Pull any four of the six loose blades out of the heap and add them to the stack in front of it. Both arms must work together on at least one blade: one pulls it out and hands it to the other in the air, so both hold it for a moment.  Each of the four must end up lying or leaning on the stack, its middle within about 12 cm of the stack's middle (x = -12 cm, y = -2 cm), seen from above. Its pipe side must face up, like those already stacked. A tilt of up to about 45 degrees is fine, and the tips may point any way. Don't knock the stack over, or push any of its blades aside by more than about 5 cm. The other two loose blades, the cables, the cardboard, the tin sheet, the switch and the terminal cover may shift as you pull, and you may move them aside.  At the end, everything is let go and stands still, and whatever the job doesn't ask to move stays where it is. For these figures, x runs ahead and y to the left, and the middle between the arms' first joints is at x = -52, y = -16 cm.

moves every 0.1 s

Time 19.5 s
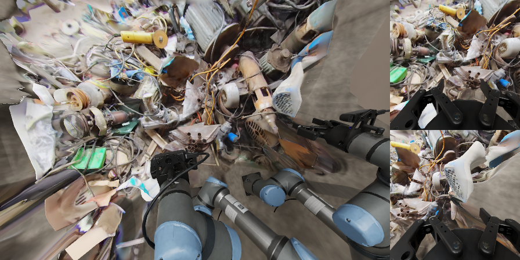C583 R620623270489587548598501522087 L489627240491589545598500520087

R491500498499504502500
R483500496498507504500
R465500492496515508500
R453499490494520510500
R437499486492526513500
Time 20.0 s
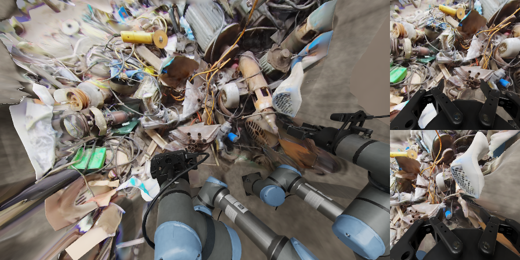C583 R606624267489589545599511501087 L489627240491589545598500520087

R430499485491529515500
R427506492490531516462
R429513500490532517462
R437527517490531516465
R442534527491530516482
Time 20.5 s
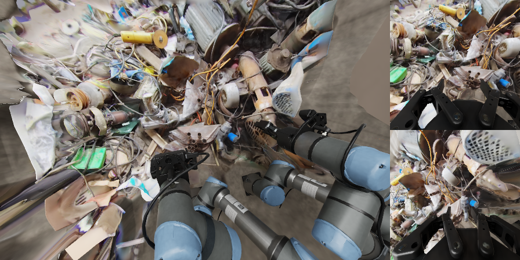C583 R578628264486592537585530456052 L489627240491589545598500520087

R449542538491529514500
R452544540491528514500
R454546542491528514500
R454546541492528514500
R454545541492528514500
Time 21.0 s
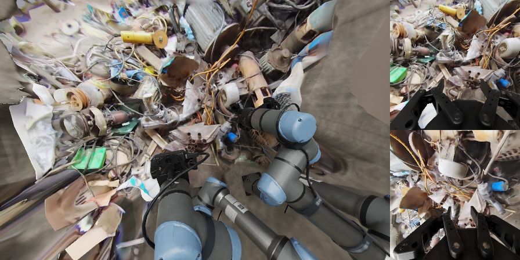C583 R552650284480593530544536418050 L489627240491589545598500520087

R454545541491527514500
R455544541491527514500
R455543541492527514500
R462536535493523512500
R468531530494519510500
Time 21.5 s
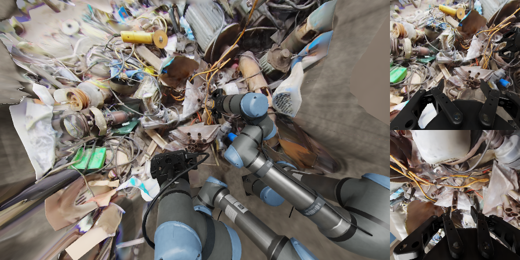C583 R532669300472592528500529404050 L489627240491589545598500520087

R479519519496512506500
R486513513498508504500
R494505506499503502500
R497502503
hold
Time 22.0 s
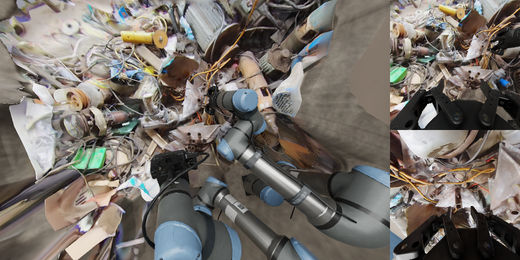C583 R527673305470592527490525404050 L489627240491589545598500520087

hold
hold
R497507504
R494514506
R491523509
R490526510500501499500
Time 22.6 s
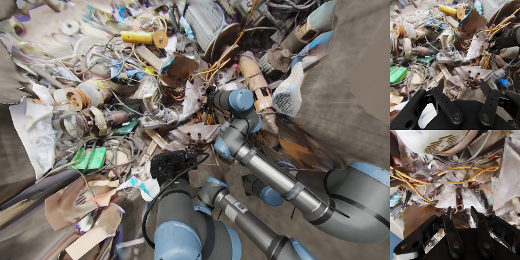C583 R525678307470592527490525404050 L489627240491589545598500520087

R491527509
R492524508
R493518505
R495516504
R497510502 L501501503501503499467
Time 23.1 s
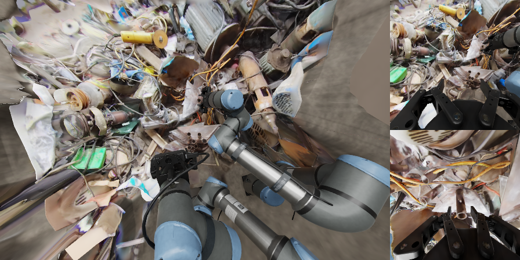C583 R522687310471592528489526404050 L489627240491589545598500519087

R498507501 L502502507501506499467
R499504500500500500460 L504505516503514498468
R500504500500500500460 L505507522504519497483
R500503500500500500460 L507510531506528495500
R500502500500500500470 L508511535507532494500
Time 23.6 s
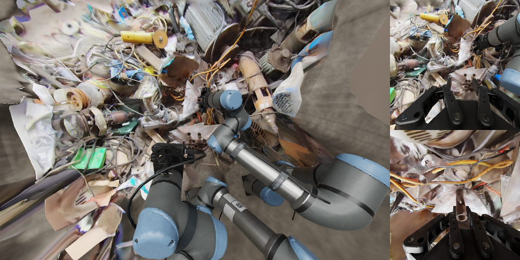C583 R521688310471592528489526404026 L491630249509586551599495491055

R500502500500500500474 L509513540508536494500
R500501500500500500474 L510512540508536494500
R502495495500500500474 L510513540508536494500
R504489491 L510512539508536494500
R506481485 L510512539508536494500
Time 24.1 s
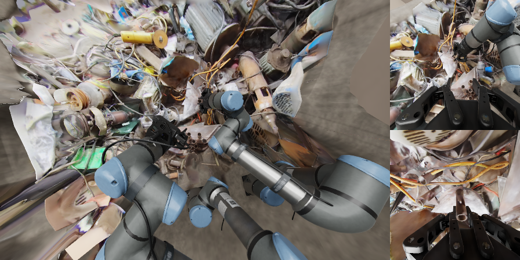C583 R522687308471592527489525404026 L495636267546577545577491437055

R506476484 L510512540508536494500
R506470482 L510513540508536493500
R507466481 L509513539508536493500
R507461480499500501490 L509513538507536494500
R508458479 L509513538508536494500
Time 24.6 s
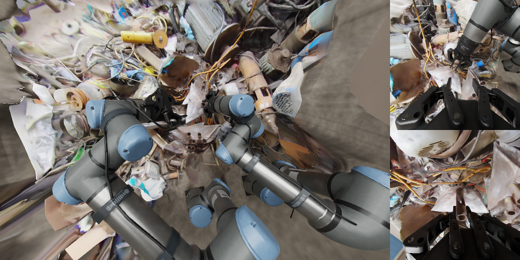C583 R526674300472592526489524404026 L499641285572566519529496404055

R507460483491499504490 L512515533507535494500
R506464487484499506490 L513516528507534494500
R505473494484499507490 L520520521505524496500
R504481496488499505490 L526524517503514497500
R502491499495499503490 L534528507501505499500
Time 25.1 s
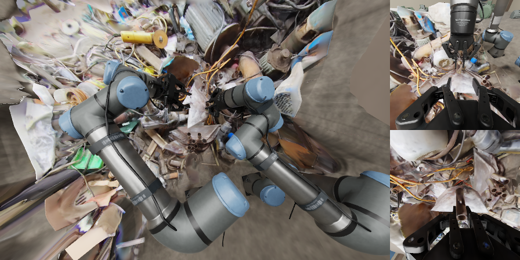C583 R529662295465593508490505401026 L507650296579560495490504401055

R500494500 L537530502
L532524497
R500498500 L524516498
R500498500 L511507499
R500498500 L505503500
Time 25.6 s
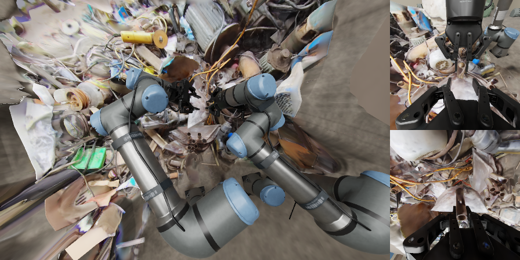C583 R529661295464593507490504401026 L518659296579560494489504401055

R500498500
hold
hold
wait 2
L507505499500499498500
L514509498499499496500
